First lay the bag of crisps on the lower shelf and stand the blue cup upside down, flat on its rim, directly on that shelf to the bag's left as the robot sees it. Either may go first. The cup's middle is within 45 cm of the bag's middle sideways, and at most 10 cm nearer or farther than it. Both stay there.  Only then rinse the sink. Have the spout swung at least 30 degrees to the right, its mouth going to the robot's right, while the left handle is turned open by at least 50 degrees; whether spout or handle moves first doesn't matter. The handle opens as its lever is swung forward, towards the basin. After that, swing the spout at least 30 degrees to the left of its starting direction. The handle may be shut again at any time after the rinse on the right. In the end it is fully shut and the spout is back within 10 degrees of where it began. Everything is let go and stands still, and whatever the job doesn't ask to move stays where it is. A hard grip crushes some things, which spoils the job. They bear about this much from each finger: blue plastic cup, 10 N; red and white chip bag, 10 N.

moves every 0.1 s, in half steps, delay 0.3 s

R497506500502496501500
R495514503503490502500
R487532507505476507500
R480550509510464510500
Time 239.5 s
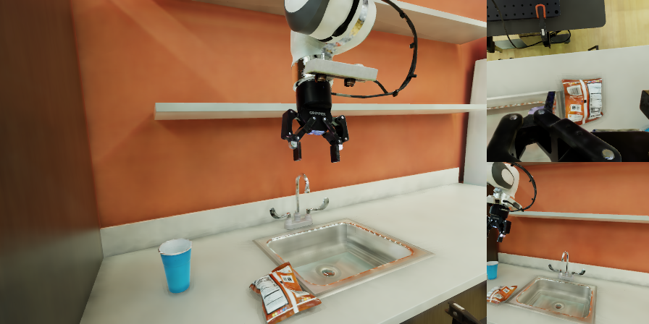C506 R539519378497596472405488470083e607432299

R473566512511456512500
R473574512513450513500
R473576512513448513500
R473576514514446514500
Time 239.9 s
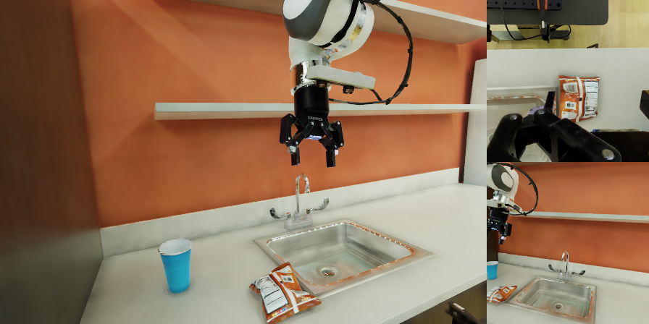C506 R537523379496596474410486460083e607432300

R475574516514446514500
R475574516514446514500
R475574516514446514500
R475574516516446515500
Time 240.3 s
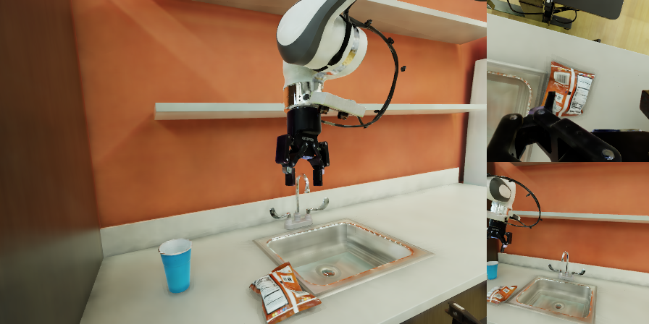C506 R532533380495597478424482438083e605431304

R475572516515446517500
R473572514513446516500
R472572516513446516500
R468572515512446517500
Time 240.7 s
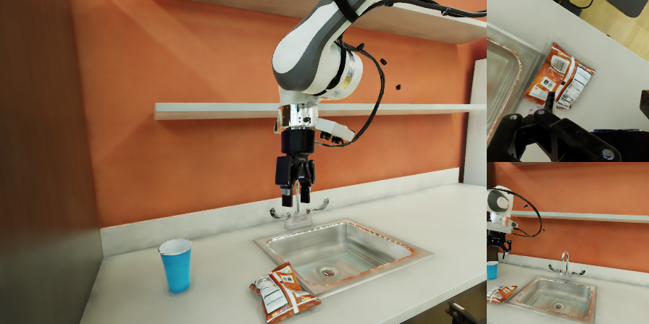C506 R528544383493598483444482419083e602431308

R466572514512446517500
R466572514511448519500
R466572514511448519500
R466572514512448517500
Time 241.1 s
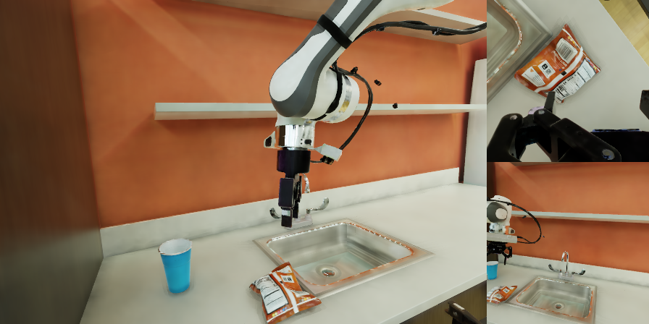C506 R524555385490599488470485406083e598431314

R468570515512450517500
R470564515512454517500
R476552511510462513500
R480542512510468510500
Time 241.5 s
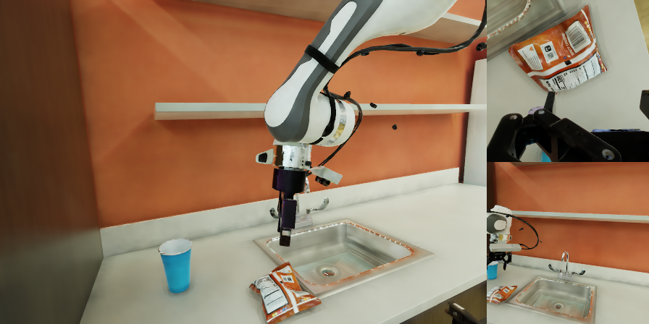C506 R520566386485598490496489401083e593432321

R481532511508472509500
R481526511507476511500
R481520511505480509500
R481518511507484508500
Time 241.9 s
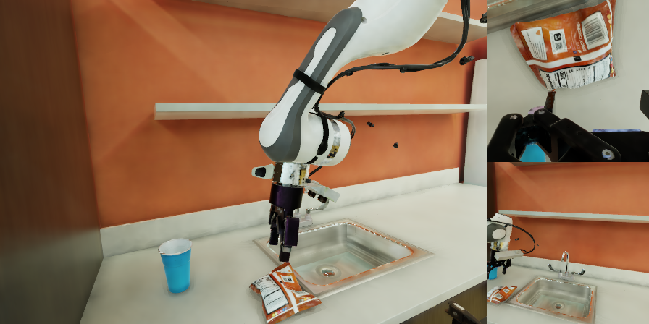C506 R517574387482598491516494401083e587434327

R480512509505488507500
R478512508505488507500
R478512508505486507500
R480512509505488507500
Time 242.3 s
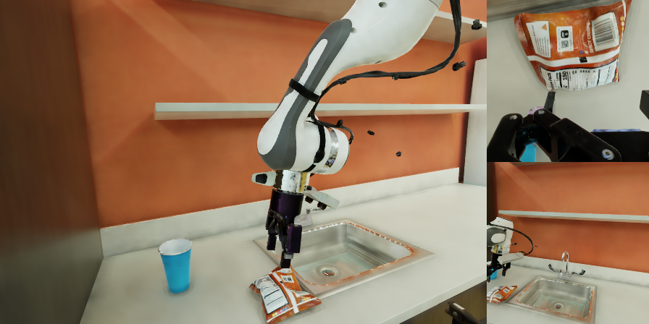C506 R517578388480598491525496403083e585435329

R483508509503492505500
R484504508503494505500
R484500508502496504500
R484498508
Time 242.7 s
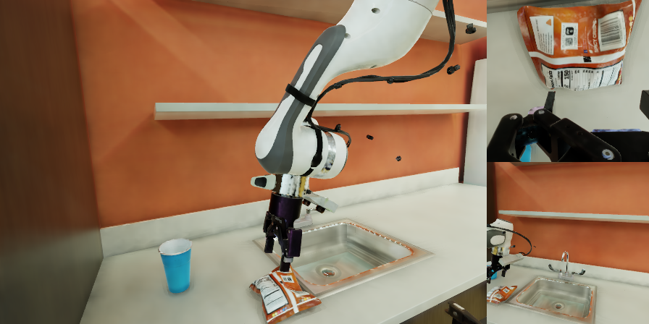C506 R516580388479597491531498405083e583436330

R487496507
R487496507
R489498504
R492500504
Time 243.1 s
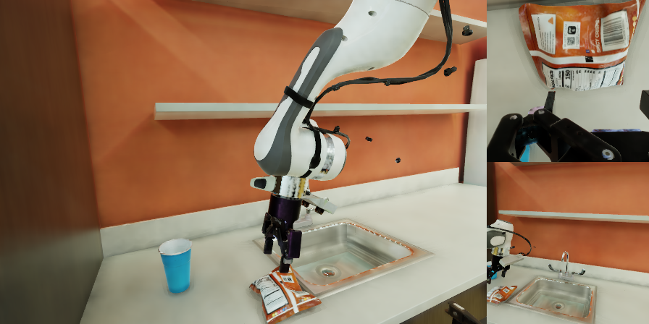C506 R515580389479597491532498405083e583436331

R496500502
hold
hold
hold
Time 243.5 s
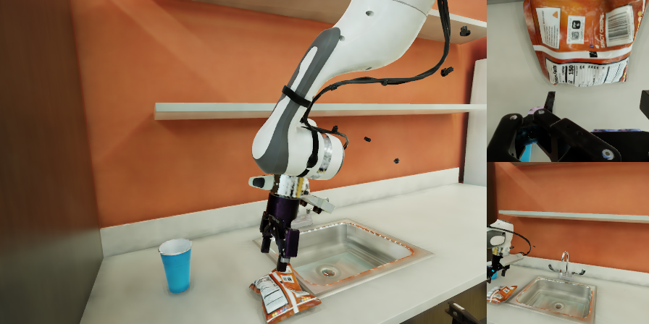C506 R514580389478597491533499405083e582436331

hold
R491506495
R481510492
R457524483500502500500
R435534476
R436534477
R431542478
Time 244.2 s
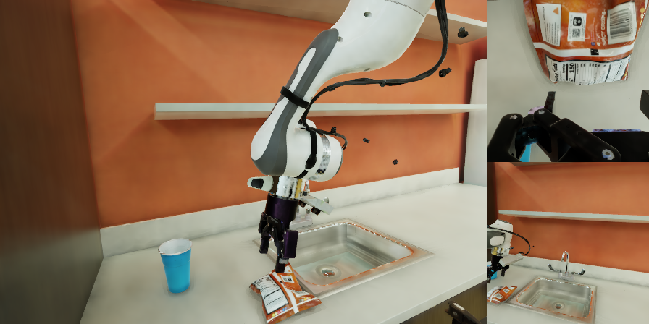C506 R512581389477597492533500406083e581437332

R428548478498506499500
R438542484498508499500
R449560487498508499500
R461576492500506500500
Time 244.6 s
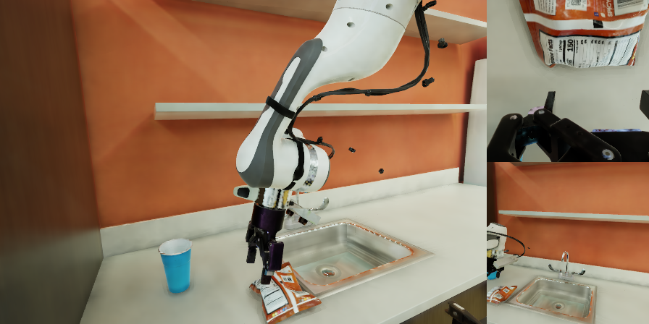C506 R504585385477597492534500406083e576439334

R474562497500506500500
R496566502
R511566509498500499500
R537548512500490500500
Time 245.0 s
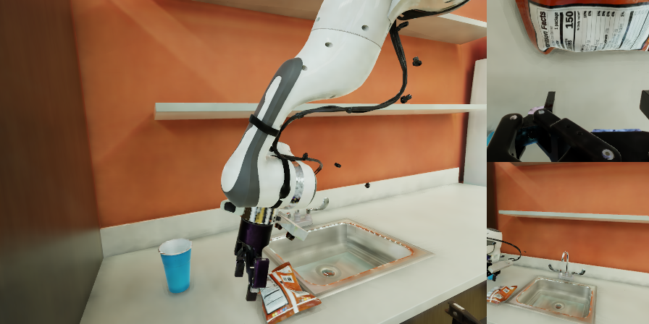C506 R496593382477597492532500405083e569444339

R557530515500482500500
R568510511499470502500
R576498501499460502500
R579492494498450499500
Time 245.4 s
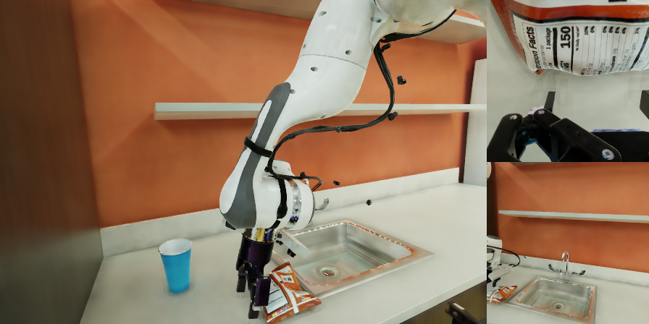C506 R498603382478597492534500406083e565449345

R581488488498446499500
R584484491498442499500
R500500500500500500500
R500500500500500500500
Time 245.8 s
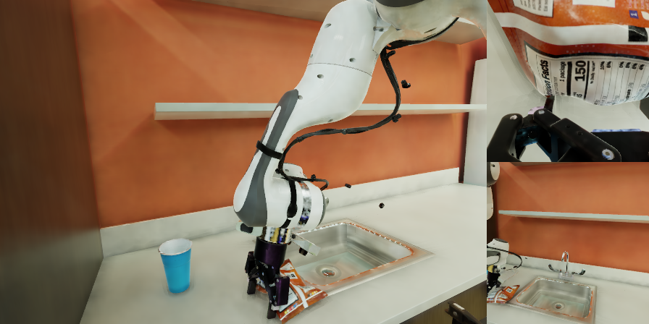C506 R506605385478597488550501413083e568450349

R494500498500506500500
R495500496
hold
hold
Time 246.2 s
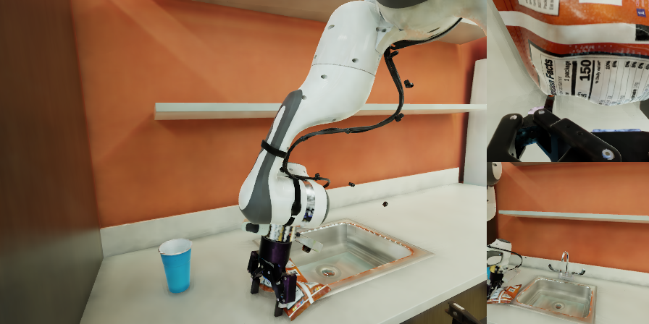C506 R508605386479597487556502417083e569449350

hold
hold
hold
hold
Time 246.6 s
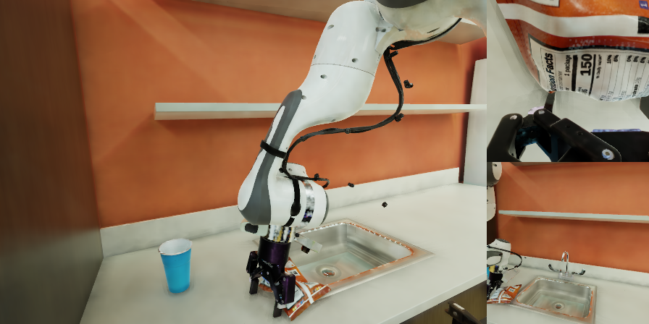C506 R508605385478597488556502417083e569449350

hold
hold
R500498500
R498496499500500497500
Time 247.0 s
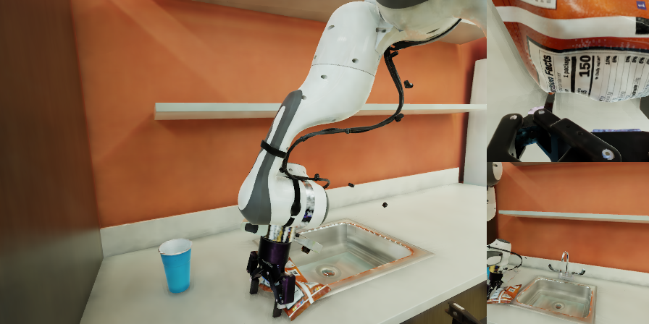C506 R508605385478597488555502416083e570449351

R497490498
R494484495498500496500
R494482495
R495480493495498496500
R499482494
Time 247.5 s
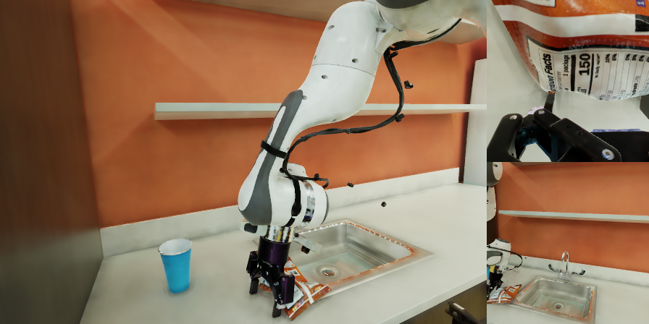C506 R508605385479597488554501416083e570449351

R502482497
R504484498
R502484497
R502484497
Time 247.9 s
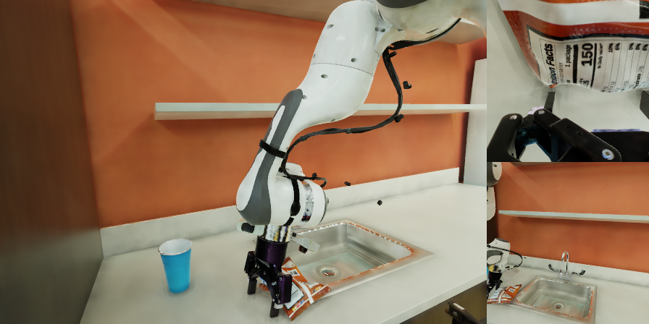C506 R506605385479597487554500416083e569449350

R502484497
R501488498
R501494498
hold
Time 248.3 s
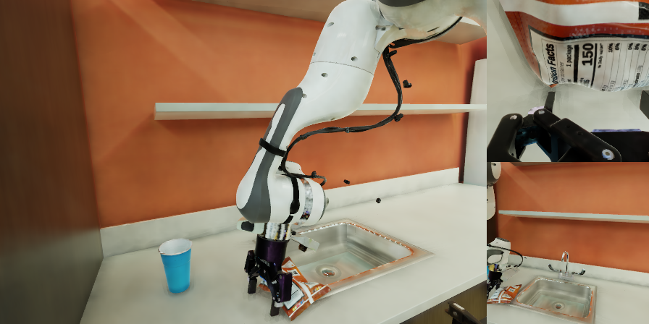C506 R507604385480597486554499416083e569449349

R504504498
R504504498
R504504498
R504504498
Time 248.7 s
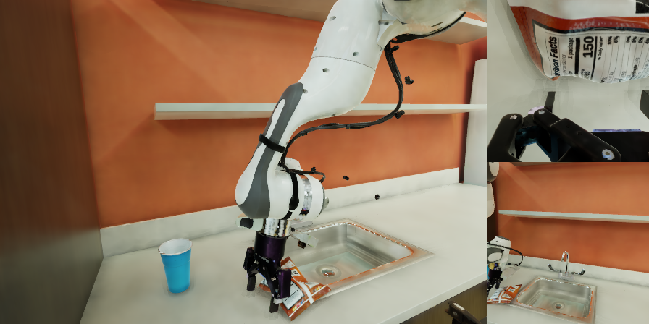C506 R506602385480597485555499416083e570448348

R504504498
hold
hold
hold
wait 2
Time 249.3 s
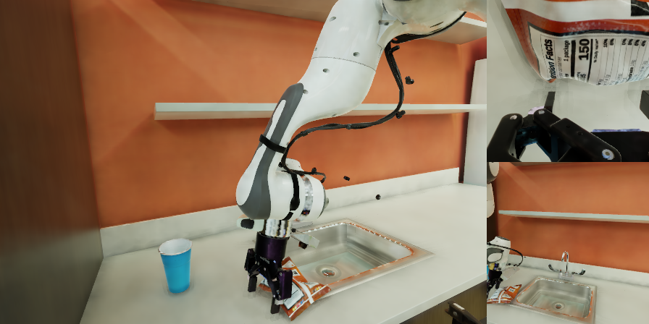C506 R507603384481597485555498416083e570448348

R506502499502502501500
R515502497502506501500
R528500497502498501500
R535498497502490501500
R541494500502480501500
R543490504502472504500
R545488505500468503500
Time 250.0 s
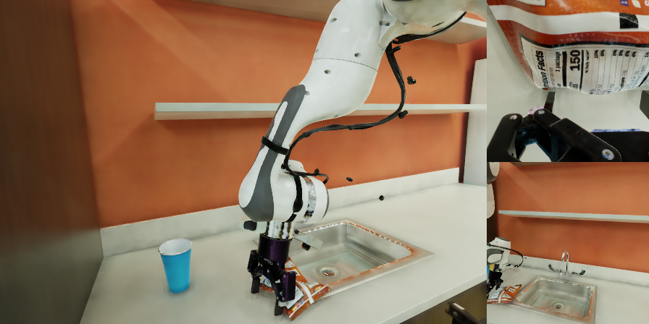C506 R509604384481597485555498416083e570448348

R546488503500466503500
R546488506499466502500
R543488507499466502500
R540488511498472503500
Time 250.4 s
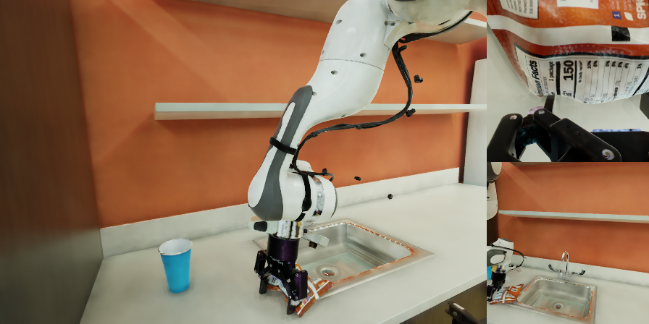C506 R516604385483597484564499423083e573447349

R537488517498478503500
R530488517498486503500
R523490516499490502500
R513490510499492502500
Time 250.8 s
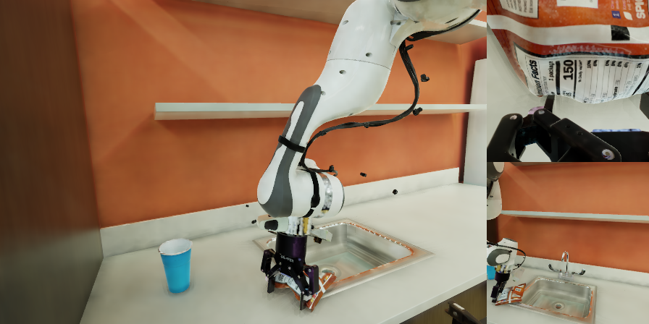C506 R522604387485597482574499433083e575446350

R505490504499494502500
R501476498494498501500
R500462497490502500500
R497432498480510497500
